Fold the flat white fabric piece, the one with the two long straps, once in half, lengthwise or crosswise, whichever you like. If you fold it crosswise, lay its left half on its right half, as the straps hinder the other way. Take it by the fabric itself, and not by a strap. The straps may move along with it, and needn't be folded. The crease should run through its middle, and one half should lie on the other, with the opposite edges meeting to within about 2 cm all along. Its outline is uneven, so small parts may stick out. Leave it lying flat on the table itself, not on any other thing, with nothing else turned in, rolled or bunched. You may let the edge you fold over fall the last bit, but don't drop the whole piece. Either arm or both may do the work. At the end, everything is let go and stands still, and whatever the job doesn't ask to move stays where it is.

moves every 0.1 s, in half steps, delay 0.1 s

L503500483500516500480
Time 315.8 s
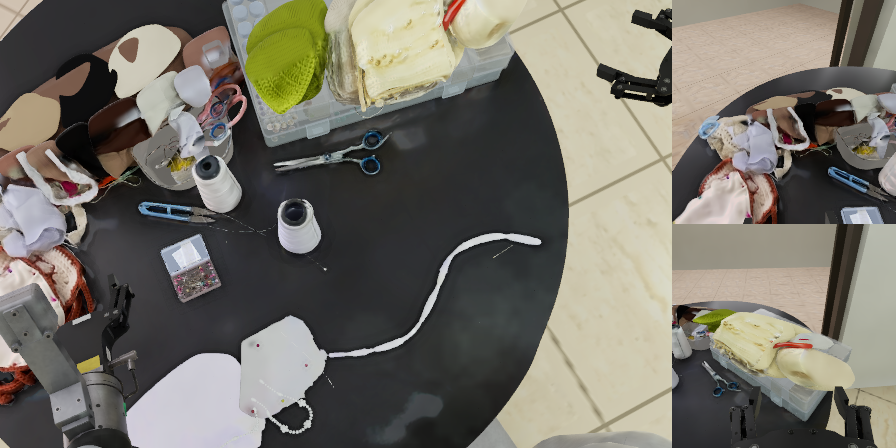C574 R576675354420526555556499583070e628689243 L427707289467557575591498542071e479700170

L504500465502534501480
L494502448501536503487
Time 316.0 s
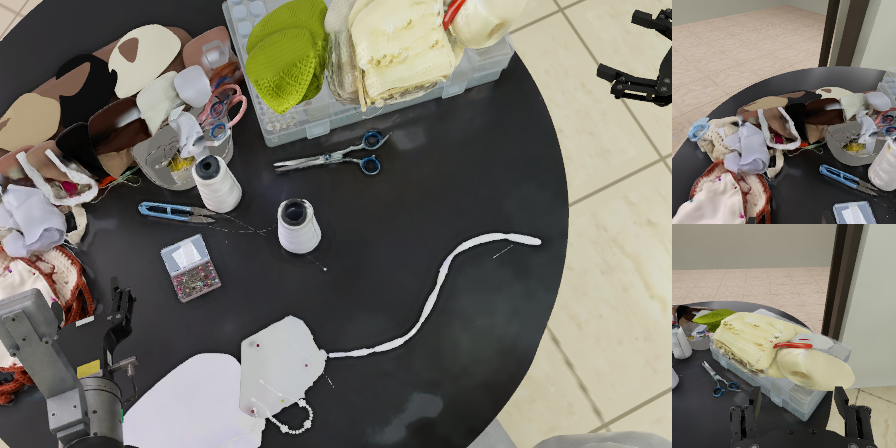C574 R576675354420526555556499583070e628689243 L429707288474556579594496533059e475697166

L495506446498536503500
L497510447498538503500e438422421
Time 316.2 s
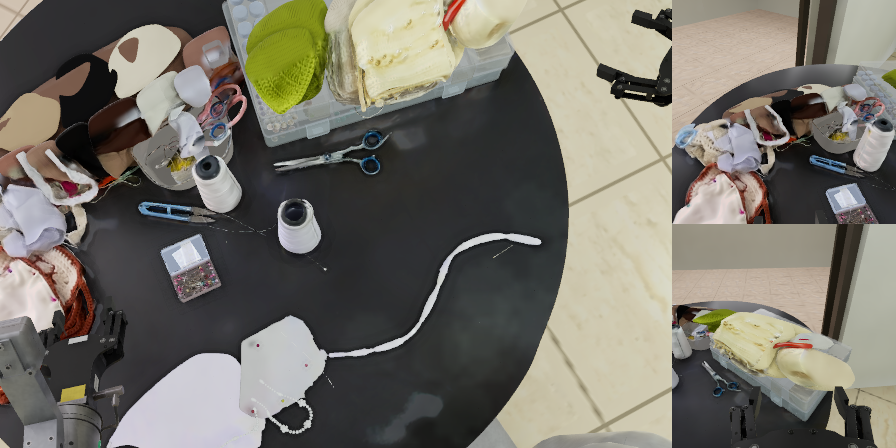C574 R576675354420526555556499583070e628689243 L430706283485554583598496520051e468691156

L496510449499538502500
L496512449497536501500
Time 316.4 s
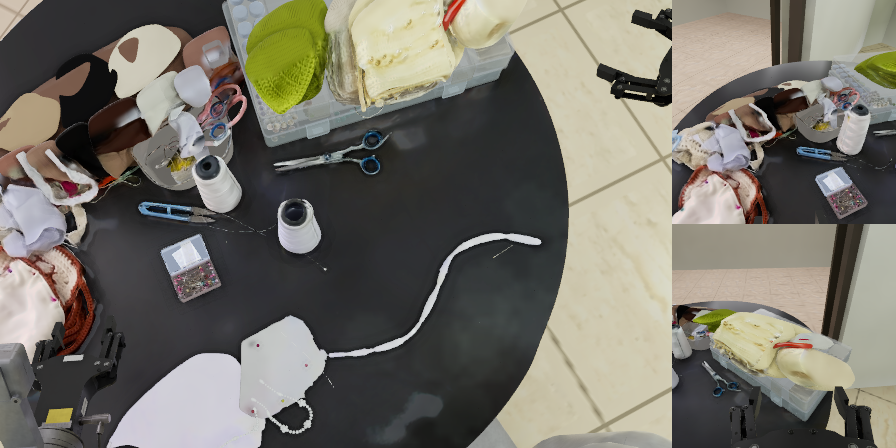C574 R576675354420526555556499583070e628689243 L430706279498554584600497505051e463684149

L497512450497536501500
L497512450499538502500
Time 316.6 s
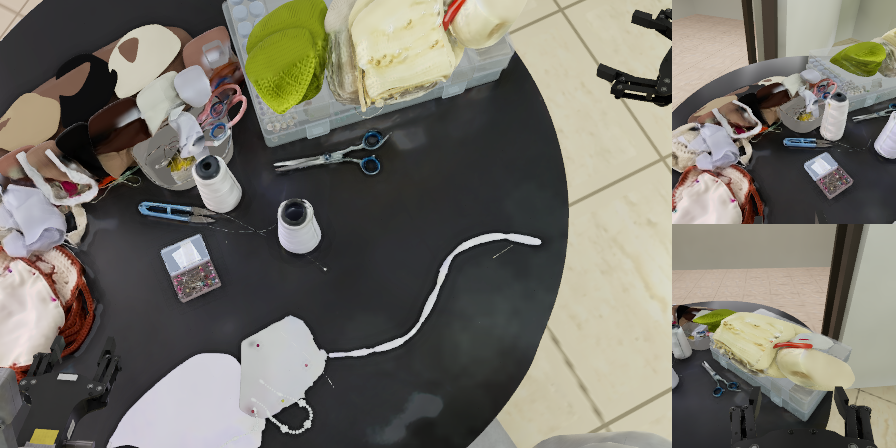C574 R576675354420526555556499583070e628689243 L431707274509553584600497491051e458677144

L496514451499536502500
L498518452499536502500
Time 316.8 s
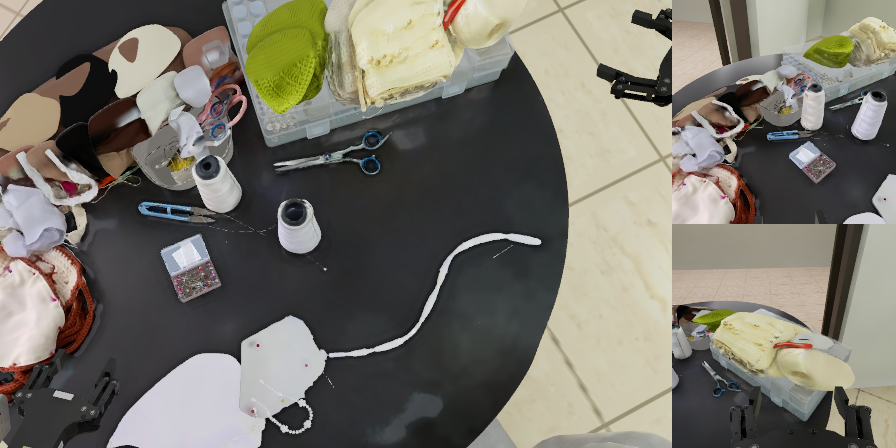C574 R576675354420526555556499583070e628689243 L432708269521553582597497476051e455672142

L500518453499538502500
L499522455499536502500
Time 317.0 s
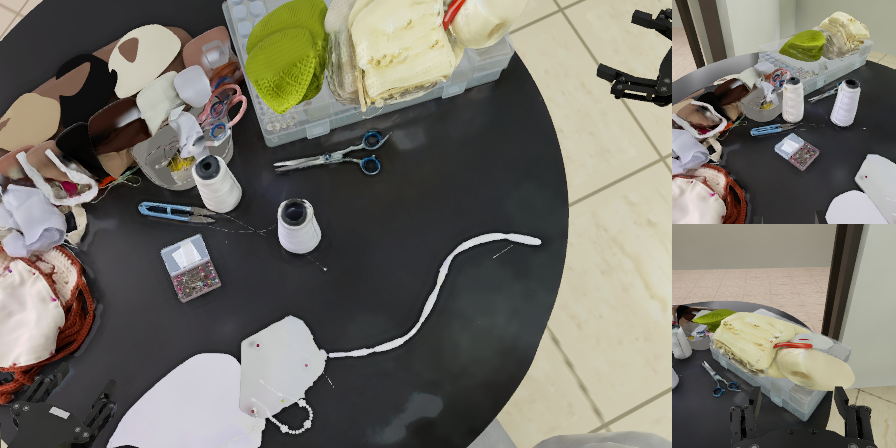C574 R576675354420526555556499583070e628689243 L432709265533553578593498463051e452668142

L499524460500536500500
L503528464500538500500
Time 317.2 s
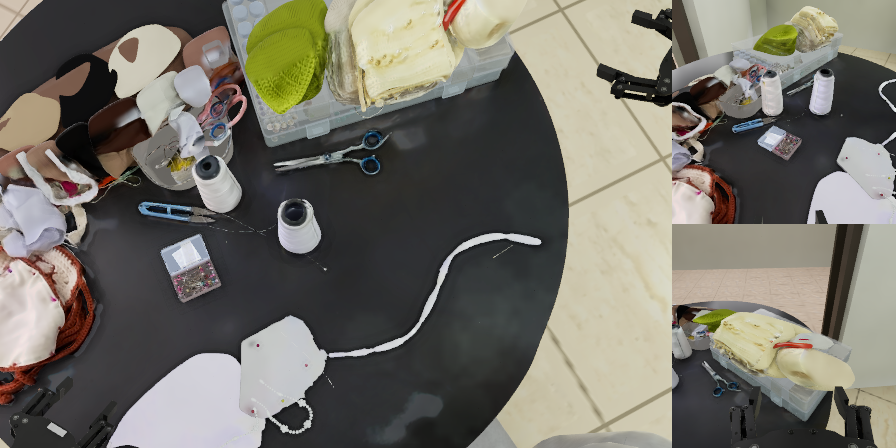C574 R576675354420526555556499583070e628689243 L433711260543553573587498450051e448666143

L501530468500538500500e449470535
L501534475500538500500e451478543
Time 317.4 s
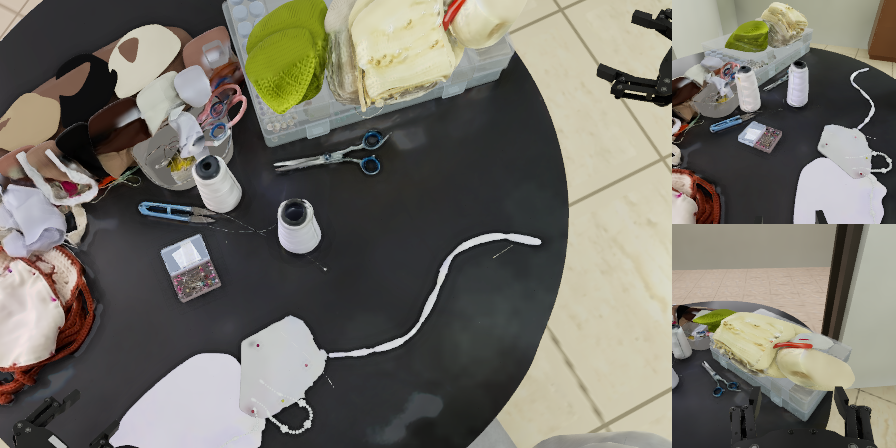C574 R576675354420526555556499583070e628689243 L434714256554552567579498438051e444664146

L500542477499538502500
L501538487502534501500
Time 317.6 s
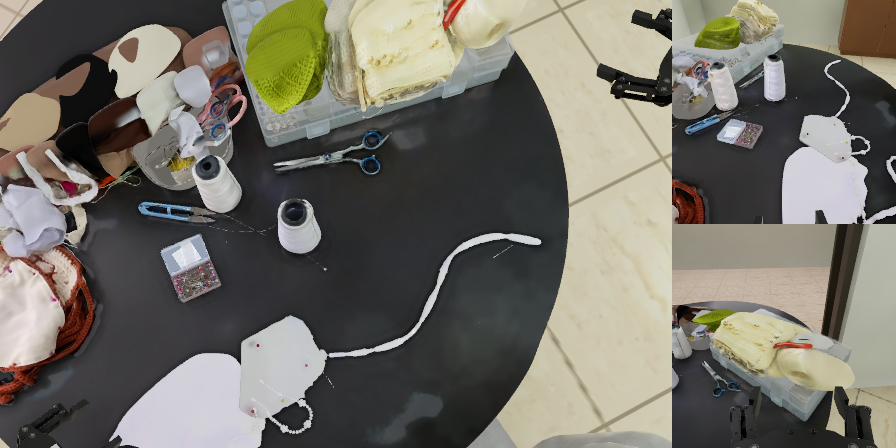C574 R576675354420526555556499583070e628689243 L435718253563552558569498427051e439662150

L501530498502528501500
L495528492498524503500
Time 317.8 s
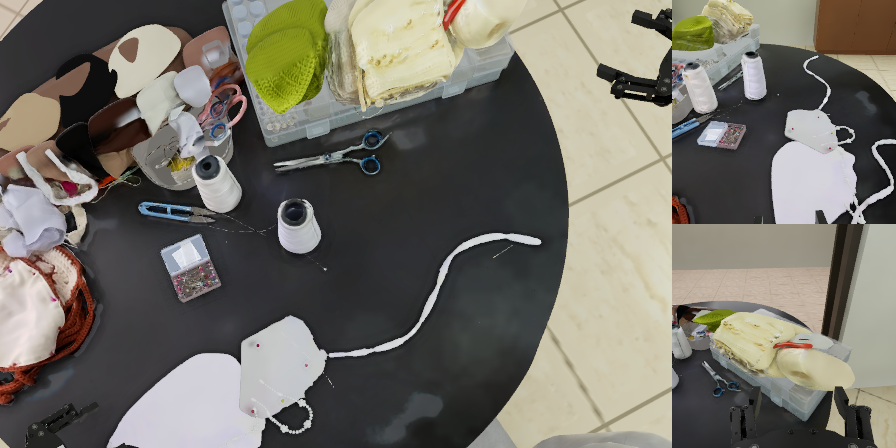C574 R576675354420526555556499583070e628689243 L436721252569550551560499420051e435661156

L493512496499514502500
L495510497499510502500
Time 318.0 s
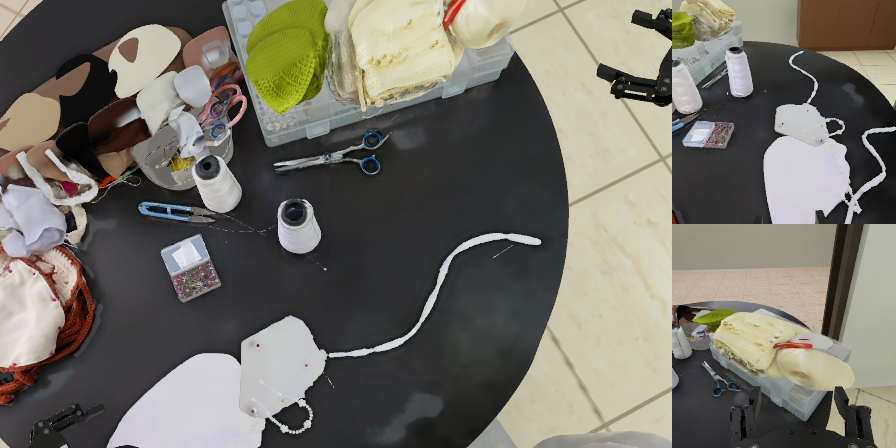C574 R576675354420526555556499583070e628689243 L436723252573551546554499416051e430656161

L498514499501512503500
L501516498499514502500
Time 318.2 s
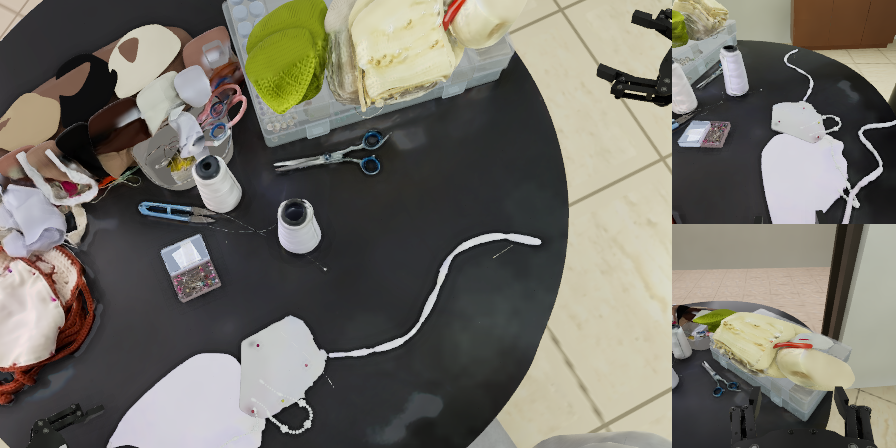C574 R576675354420526555556499583070e628689243 L435725251574551544551500414051e428654164

L500514500499514502500
L498514499499514502500
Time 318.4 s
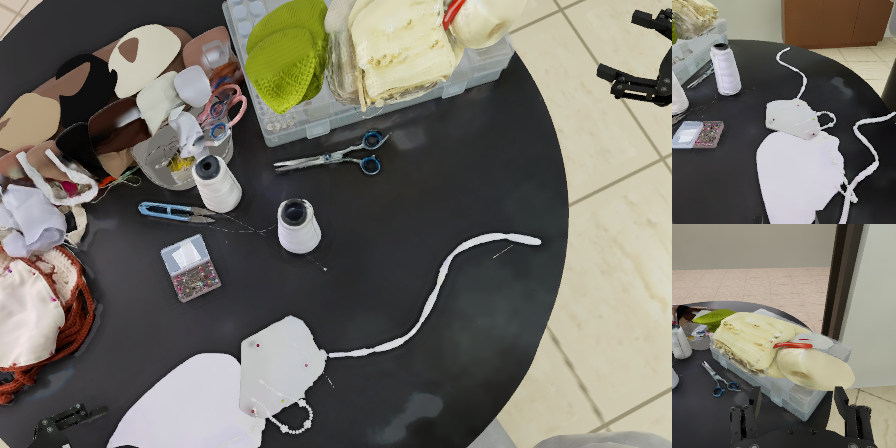C574 R576675354420526555556499583070e628689243 L436726251576551540547500412051e426651168

L500512500499514502500
L498508499499508502500
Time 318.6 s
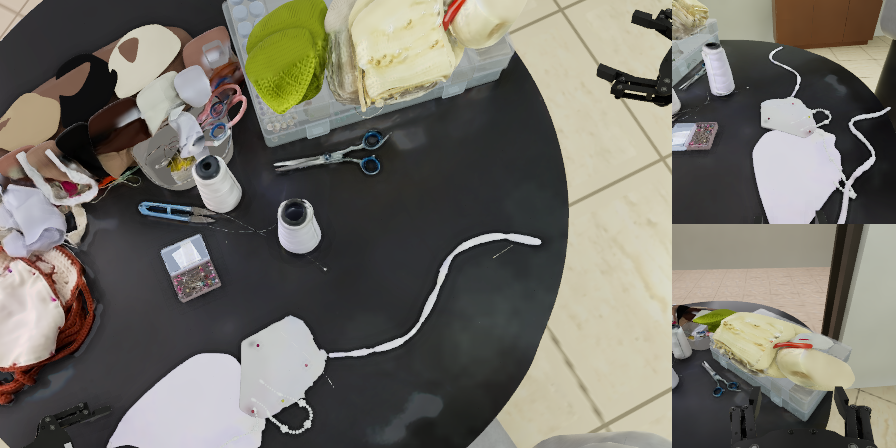C574 R576675354420526555556499583070e628689243 L436727251578551537543500410051e424649173

L497502501
hold
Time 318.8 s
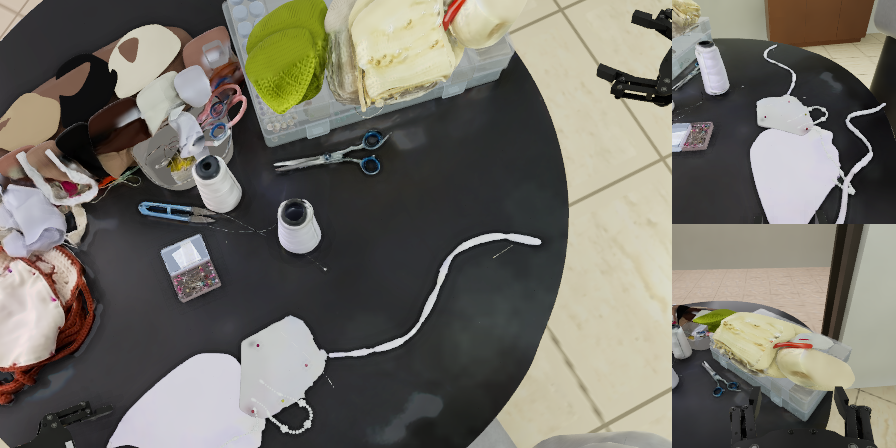C574 R576675354420526555556499583070e628689243 L436728251578551535541500409051e423647176

hold
hold
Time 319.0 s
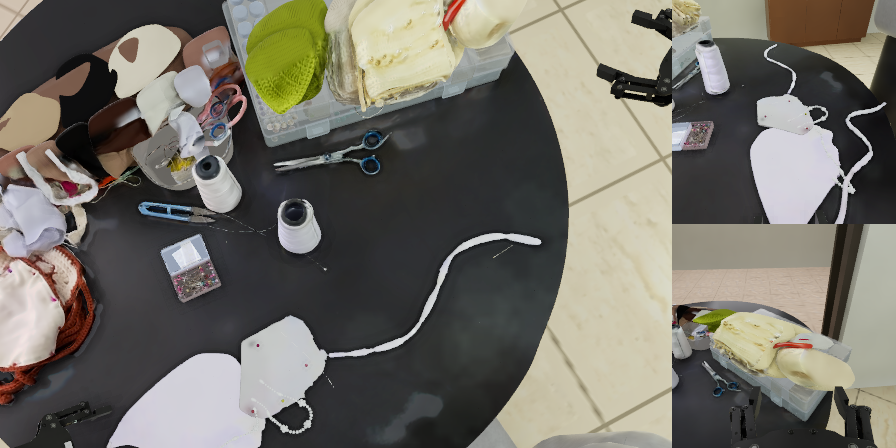C574 R576675354420526555556499583070e628689243 L436728251578551535541500409051e423647176

L505504499500496500500
L510508499500492500500
L512512496498490499500
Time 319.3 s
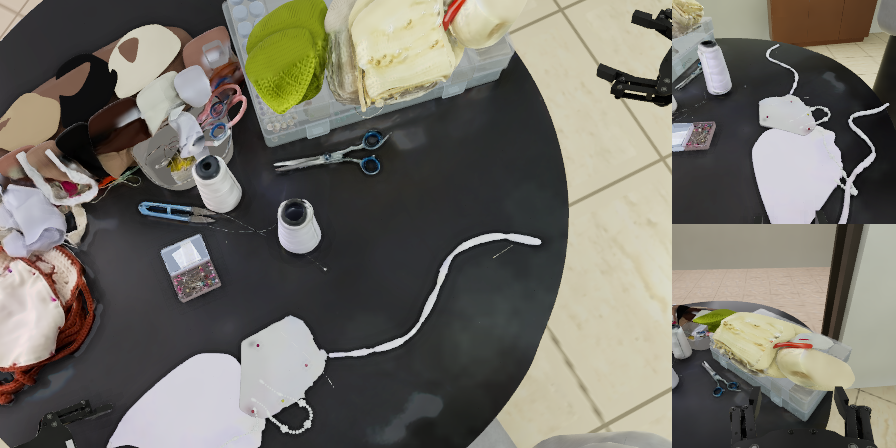C574 R576675354420526555556499583070e628689243 L436728252578551537543501410051e423647175

L510512494498488499500
L509514493500488500500
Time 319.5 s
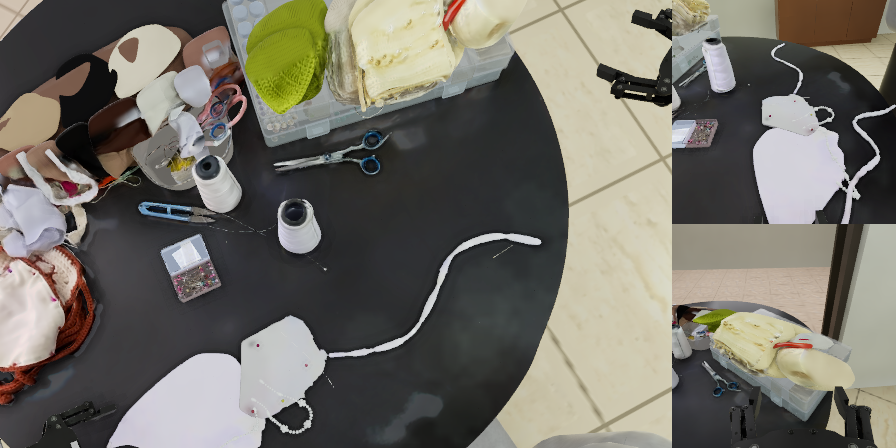C574 R576675354420526555556499583070e628689243 L437729252576551540546500411051e423647173

L507516492500490500500
L506516494
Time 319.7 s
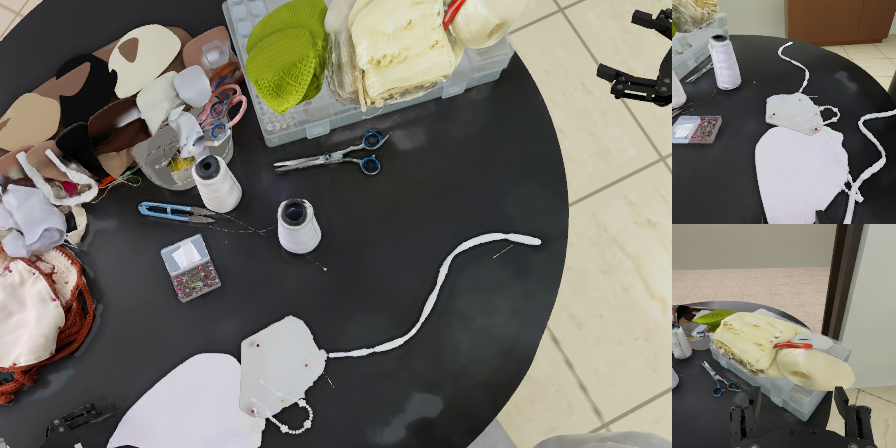C574 R576675354420526555556499583070e628689243 L438731252574551543550501413051e424646171

L502516497e497496510
L501512498e496496511
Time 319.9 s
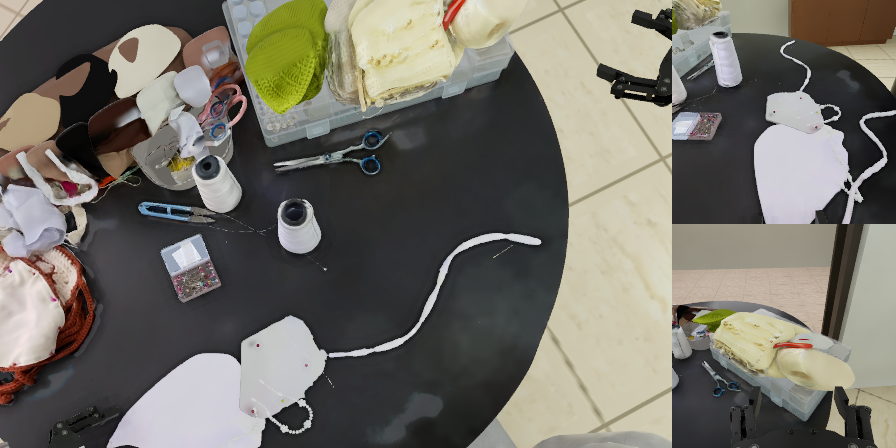C574 R576675354420526555556499583070e628689243 L438732251574551544551500414051e424646171

L500508500
L499508502
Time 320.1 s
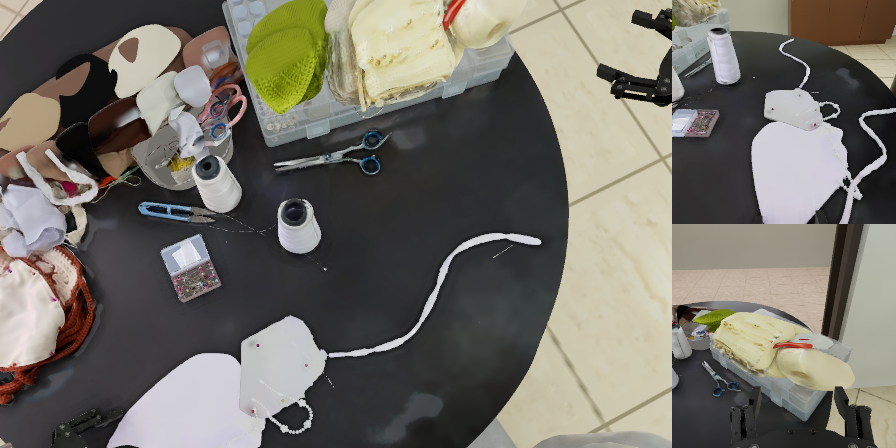C574 R576675354420526555556499583070e628689243 L438733251574551544551500414051e424646172

L499510502
L500512500
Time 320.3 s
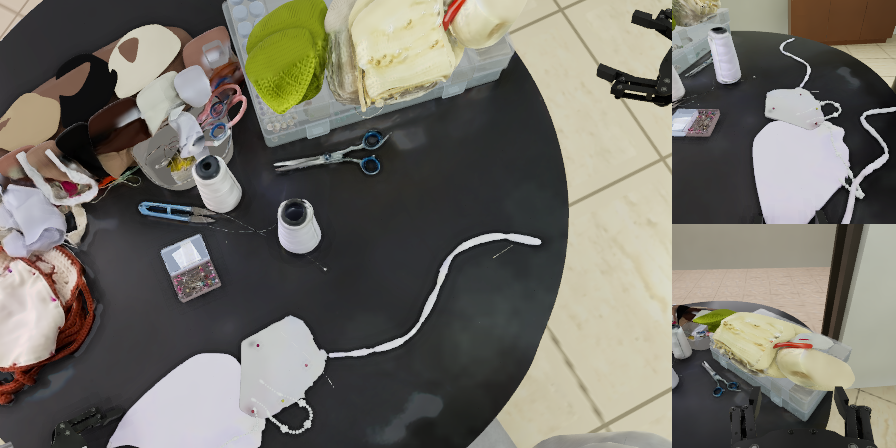C574 R576675354420526555556499583070e628689243 L438734251574551544551501414051e423647173

L501512498
L501512498
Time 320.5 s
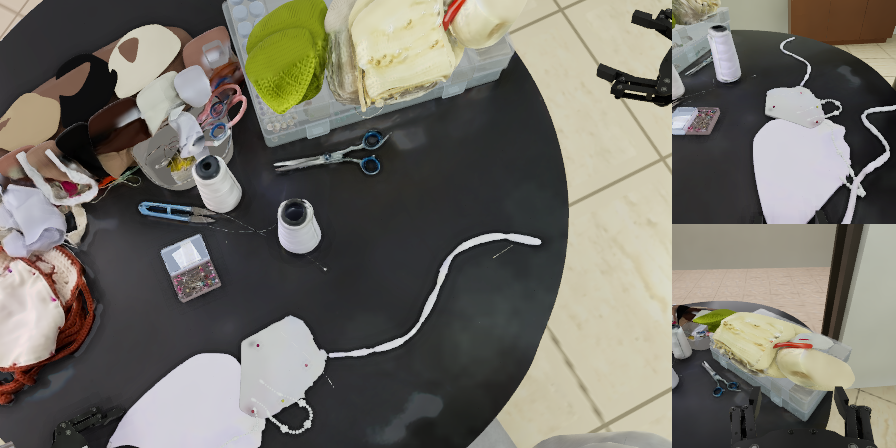C574 R576675354420526555556499583070e628689243 L438734251574551544551501414051e423647174

L500500500
L500500500500500500500
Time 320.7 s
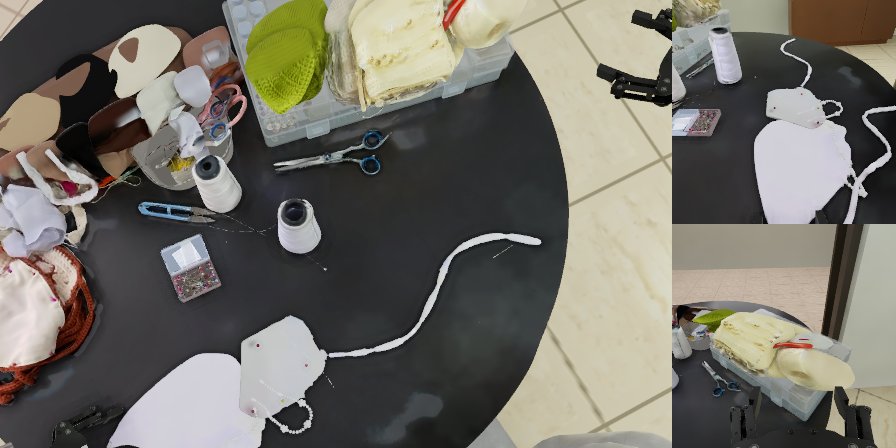C574 R576675354420526555556499583070e628689243 L438734252574551544551501414051e423647174

L500498500
L499500497
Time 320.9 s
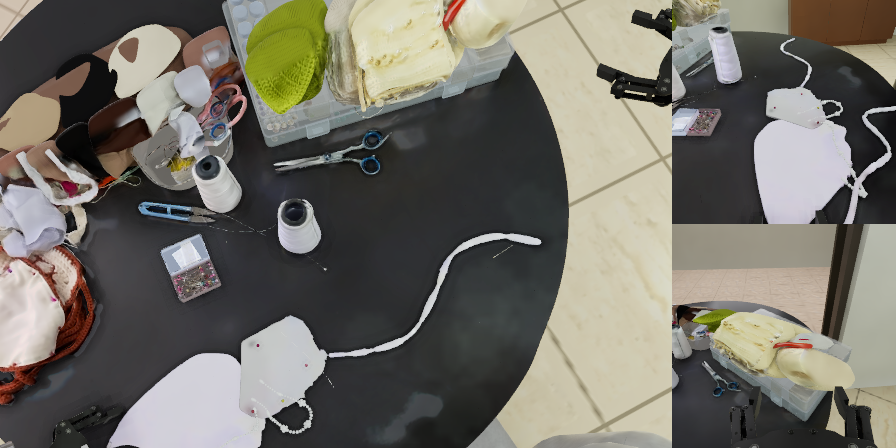C574 R576675354420526555556499583070e628689243 L438734252574551544551501414051e423647174

hold
hold
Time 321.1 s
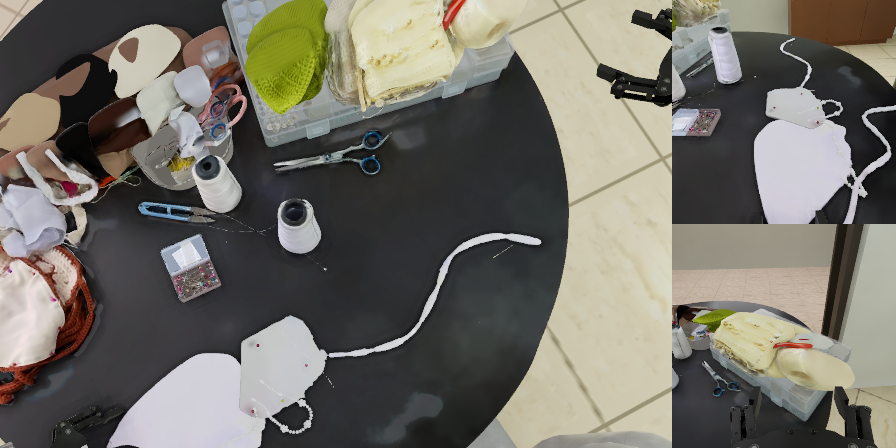C574 R576675354420526555556499583070e628689243 L438734251574551544551501414051e423647174

L500500500500500500495
L500500500500500500495
L500500500500500500494
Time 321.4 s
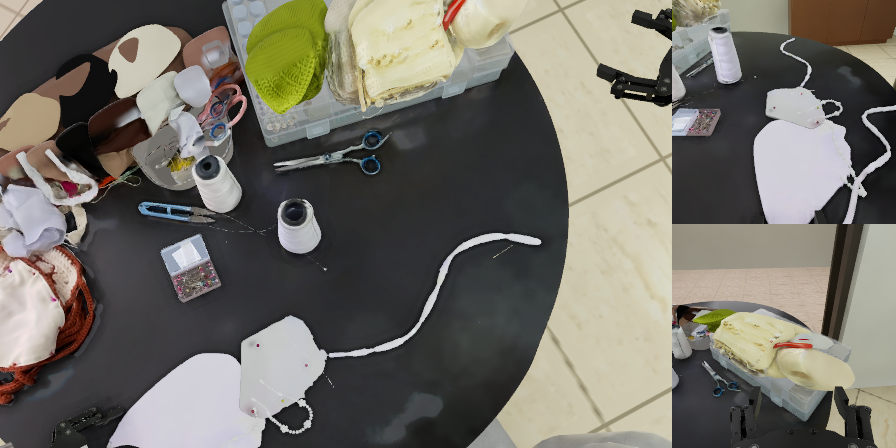C574 R576675354420526555556499583070e628689243 L438734251574551544551501414048e423647174

L500500500500500500494
L500500500500500500494
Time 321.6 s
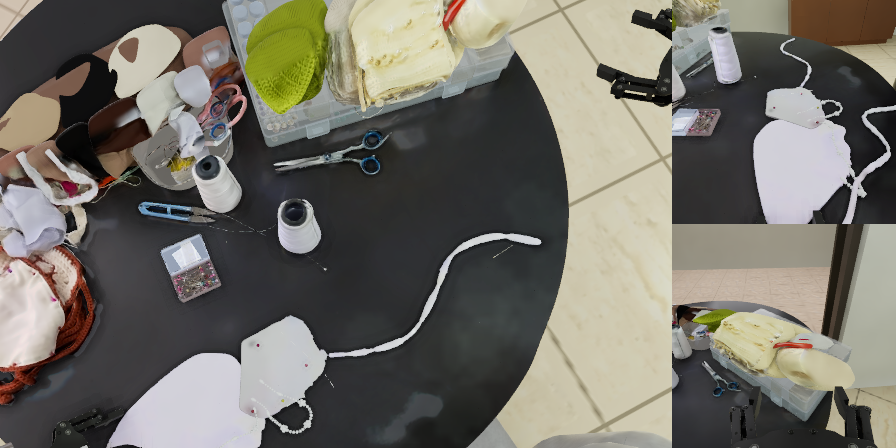C574 R576675354420526555556499583070e628689243 L438734251574551544551501414045e424647174

L500500500500500500494
L500500500500500500494
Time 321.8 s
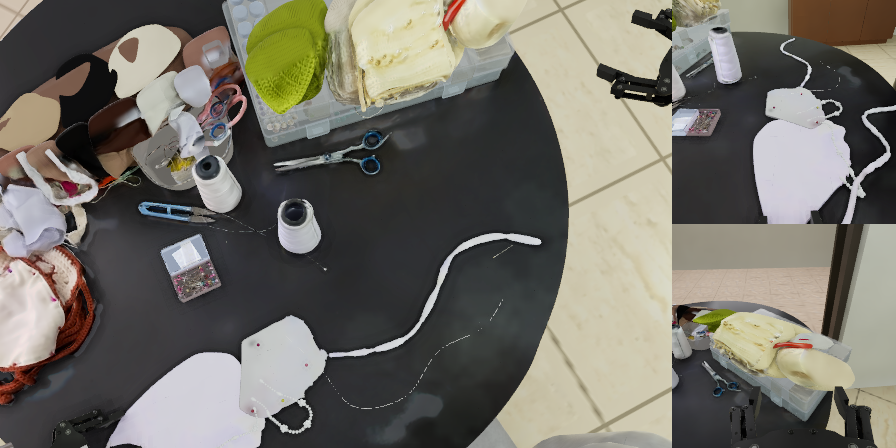C574 R576675354420526555556499583070e628689243 L438734251574551544551501414041e424647174

L500500500500500500494
L500500500500500500494
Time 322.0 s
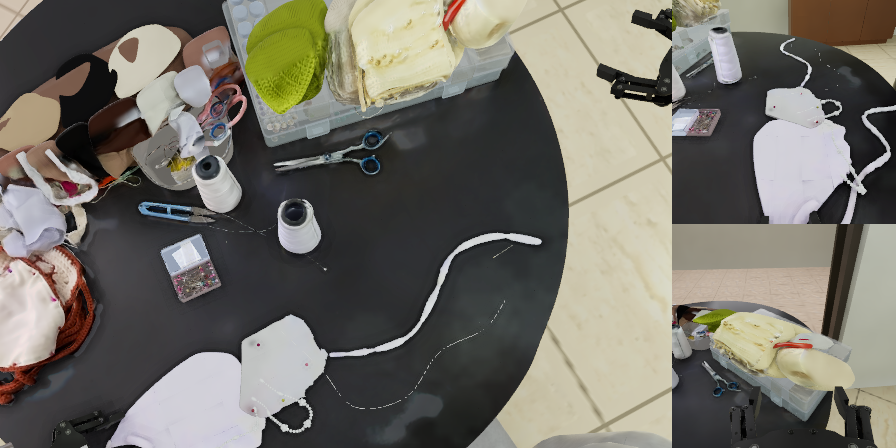C574 R576675354420526555556499583070e628689243 L438734251574551544551501414037e424647174

L500500500500500500494
L500500500500500500494
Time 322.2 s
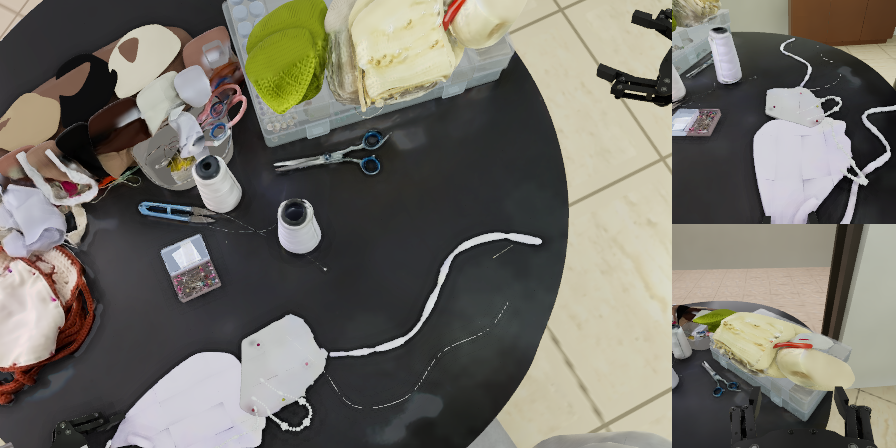C574 R576675354420526555556499583070e628689243 L438734251574551544551501414034e424647174

L500500500500500500494
L500500500500500500494
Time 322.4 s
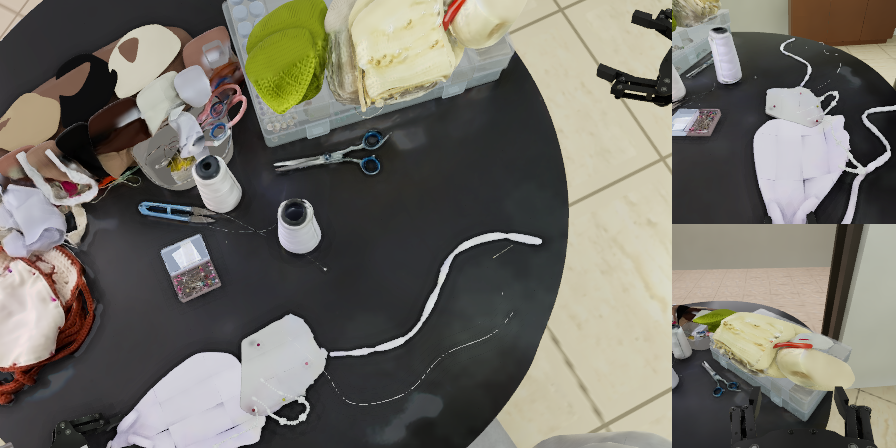C574 R576675354420526555556499583070e628689243 L438734251574551544551501414031e424647174

L500500500500500500495
L500500500500500500495
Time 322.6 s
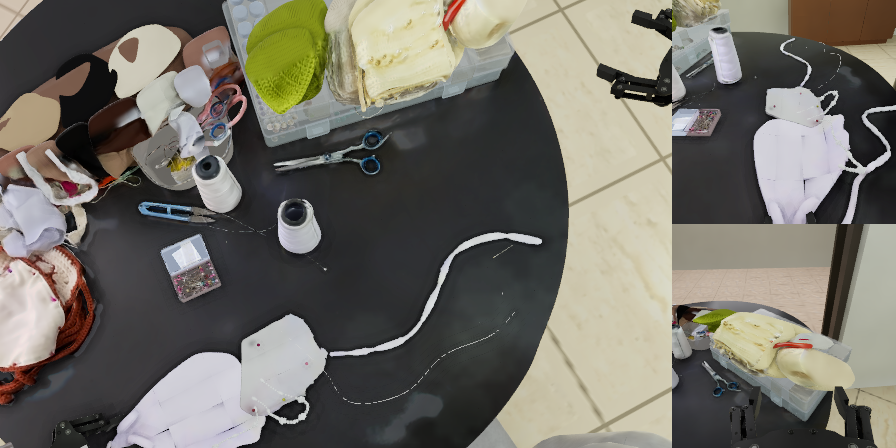C574 R576675354420526555556499583070e628689243 L438734251574551544551501414031e424647174

L500500500500500500507
hold
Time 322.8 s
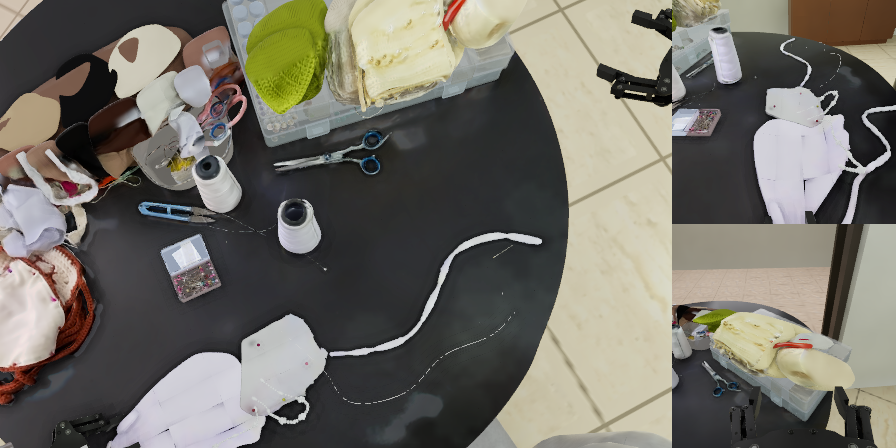C574 R576675354420526555556499583070e628689243 L438734251574551544551501414031e424647174

hold
hold
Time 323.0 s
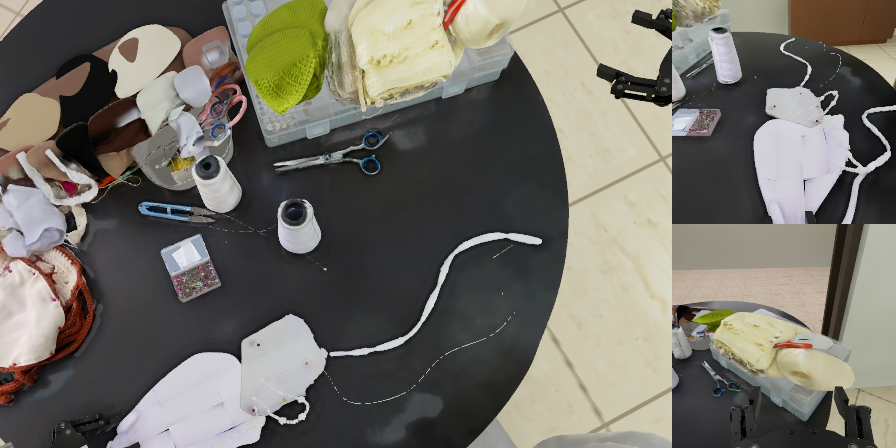C574 R576675354420526555556499583070e628689243 L438734251574551544551501414031e424647174

L502482501494500515500
L503464502486500527500
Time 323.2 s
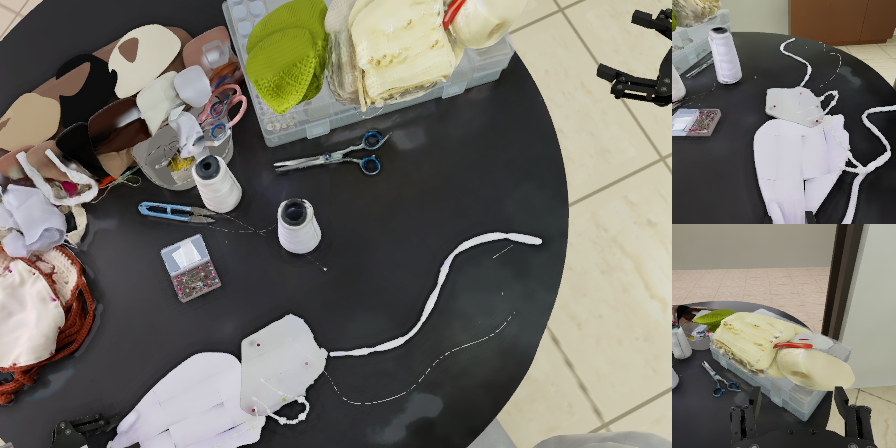C574 R576675354420526555556499583070e628689243 L438734251573553544551501414031e424646172

L508446507486500531500
L512444512488500532500
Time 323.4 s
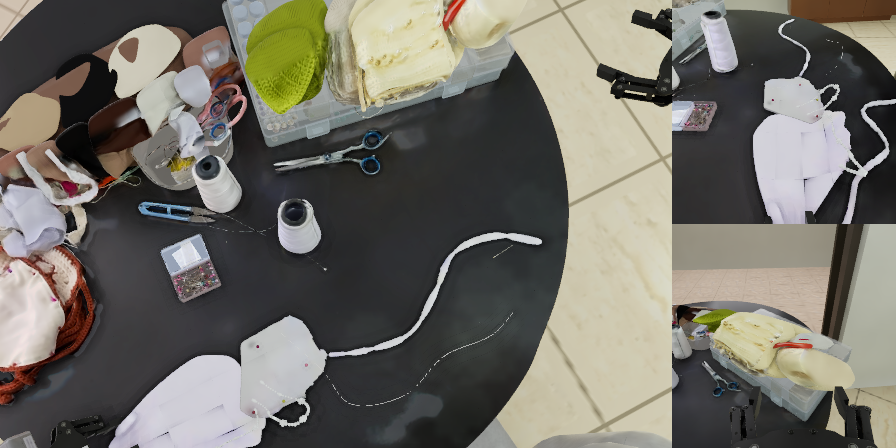C574 R576675354420526555556499583070e628689243 L438732251566563539551500414031e424641167

L516444516489502533500
L518446517489502533500
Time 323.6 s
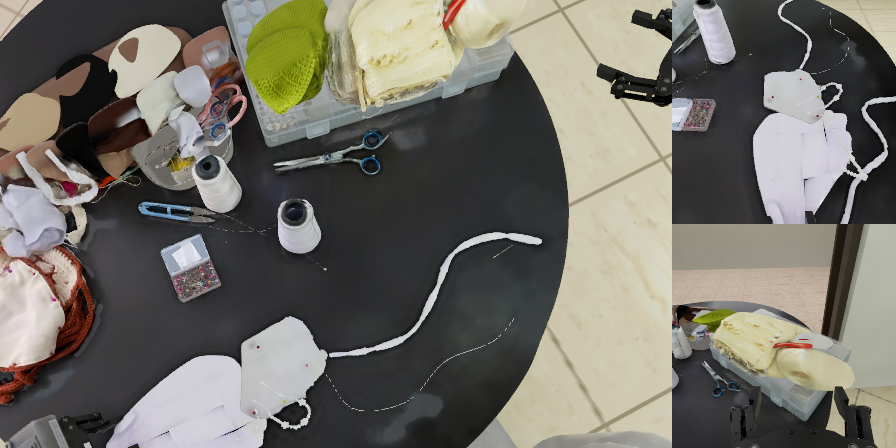C574 R576675354420526555556499583070e628689243 L439727251558573535551501414031e425637162

L527440521488502532500
L535436523488502532500
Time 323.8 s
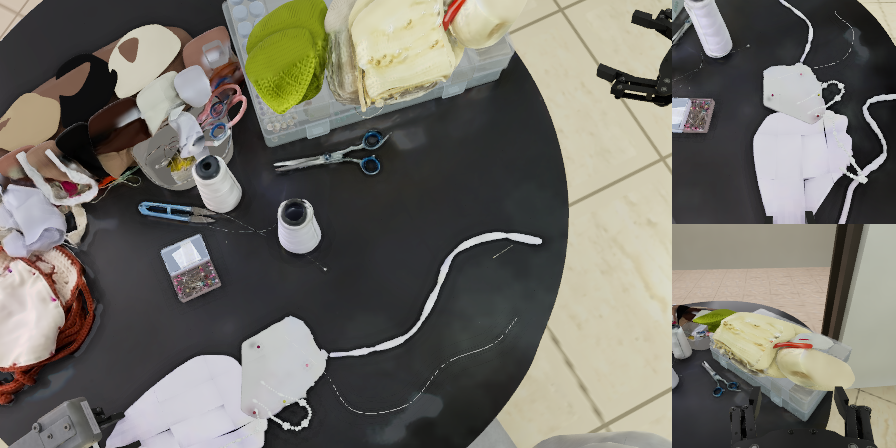C574 R576675354420526555556499583070e628689243 L441723252549582531551502414031e426635159

L526456518496502519500
L512480512
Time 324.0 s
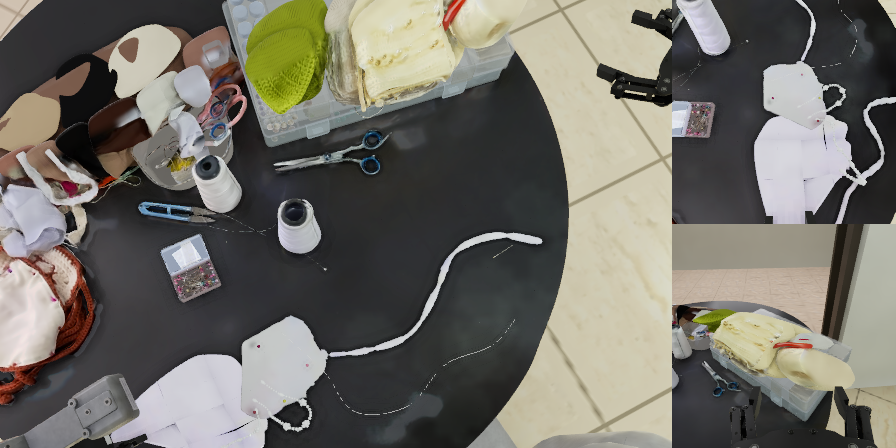C574 R576675354420526555556499583070e628689243 L444717254540587527550504413031e427634158

hold
hold
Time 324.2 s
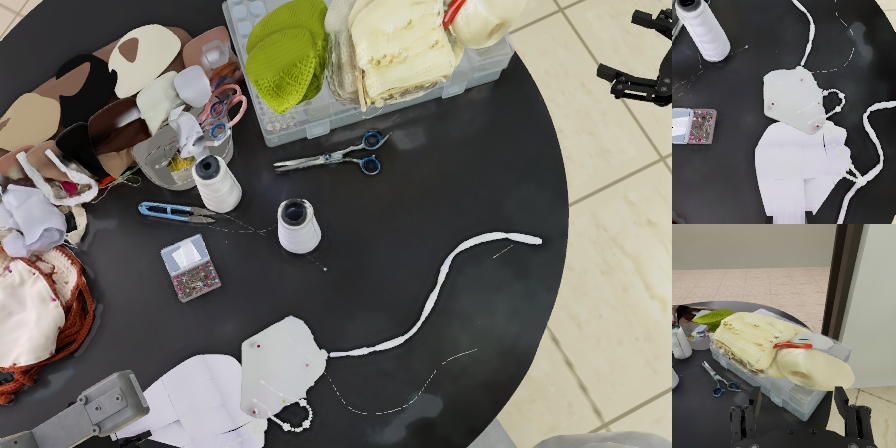C574 R576675354420526555556499583070e628689243 L445716254540588527549505413031e427633158

hold
hold
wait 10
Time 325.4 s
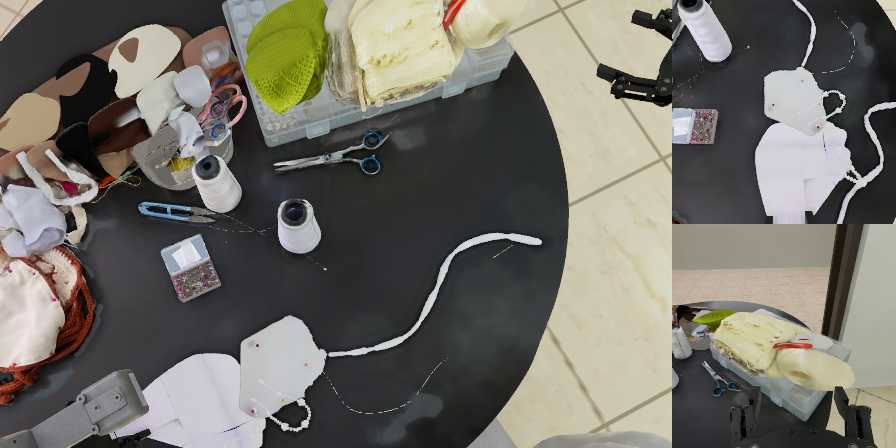C574 R576675354420526555556499583070e628689243 L444716255539588527550505413031e427633158

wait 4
L518482509494500515500
L536464517486500527500
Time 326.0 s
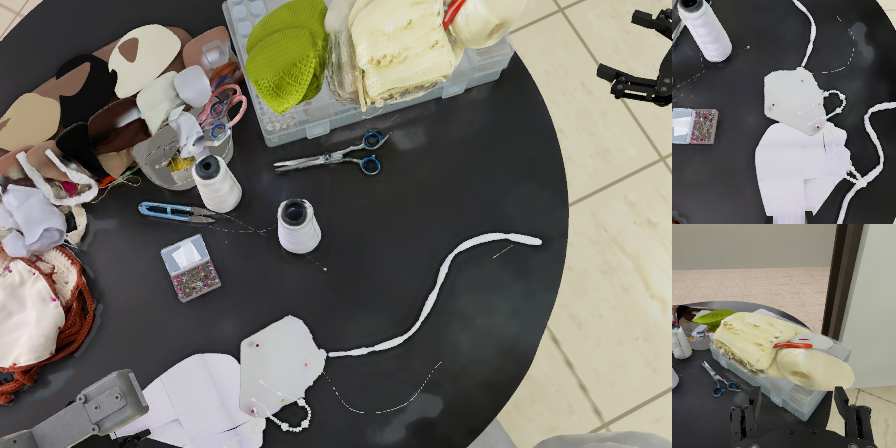C574 R576675354420526555556499583070e628689243 L444716255537589526550505414031e426633159

L560452529486506531500
L560460531485506533500
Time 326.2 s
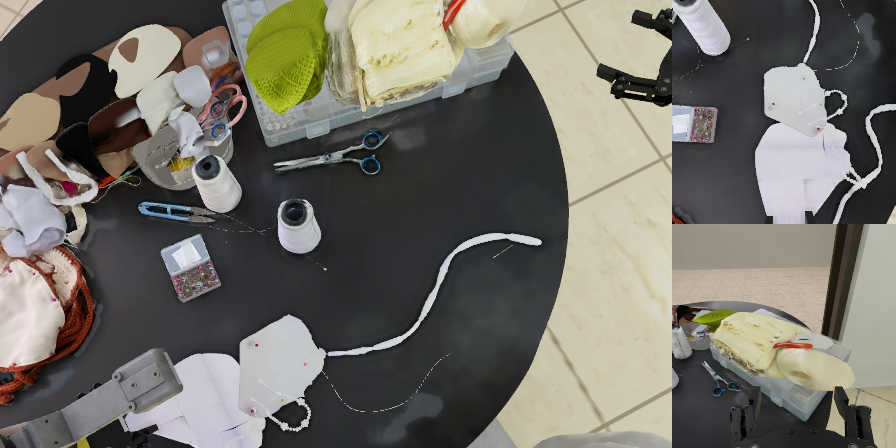C574 R576675354420526555556499583070e628689243 L448712256527594521551505414030e425633163

L565470532485506533500
L567478533488506532500
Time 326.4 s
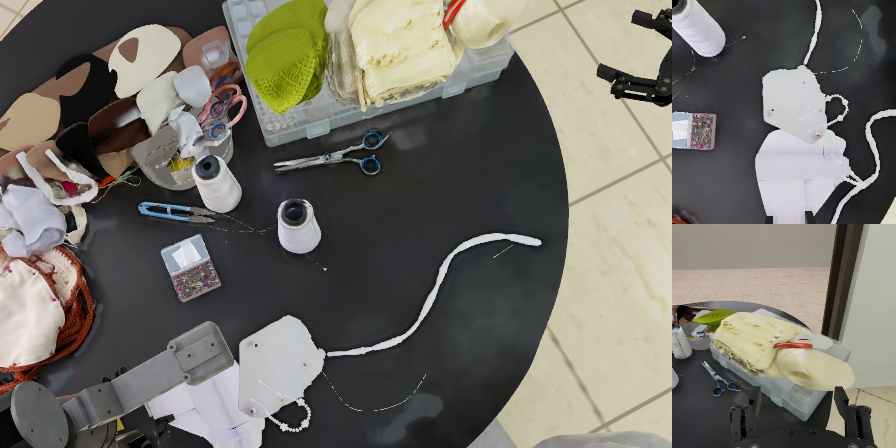C574 R576675354420526555556499583070e628689243 L453709259515598515550505414030e422632171

L569490532486506531500
L570502530483504532500
